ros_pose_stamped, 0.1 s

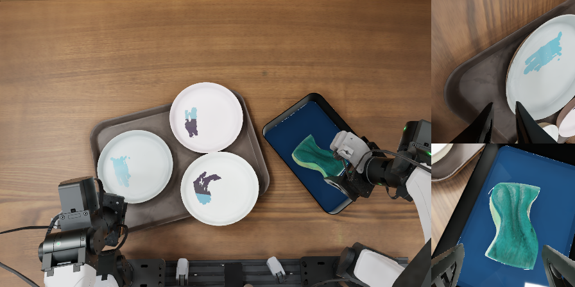R 230 -245 77, 31 47 -82, 83 -56 -1, 79. L 145 252 68, 37 -6 -93, 91 -18 38, 24. Camera 32 24 890, 30 1 -95, -2 -100 -1
right_pose: {position: {x: 0.2300, y: -0.2454, z: 0.0770}, orientation: {x: -0.845, y: -0.444, z: -0.260, w: 0.144}}
right_gripper: {position: 0.0788}
left_pose: {position: {x: 0.1446, y: 0.2521, z: 0.0681}, orientation: {x: 0.757, y: 0.624, z: 0.127, w: 0.146}}
left_gripper: {position: 0.0237}

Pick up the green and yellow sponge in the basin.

right_pose: {position: {x: 0.2355, y: -0.2448, z: 0.0805}, orientation: {x: -0.840, y: -0.454, z: -0.258, w: 0.142}}
right_gripper: {position: 0.0786}
left_pose: {position: {x: 0.1451, y: 0.2510, z: 0.0655}, orientation: {x: 0.759, y: 0.622, z: 0.124, w: 0.147}}
left_gripper: {position: 0.0228}
